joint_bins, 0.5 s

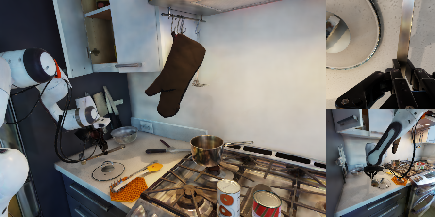R joints 44 36 -9 -104 -7 149 55, 573 373 61, 19 -5 -98, 24 97 0, 14. Camera -8 -553 568, 75 61 -26, 61 -79 -8

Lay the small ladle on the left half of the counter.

131 144 129 146 129 125 135 0
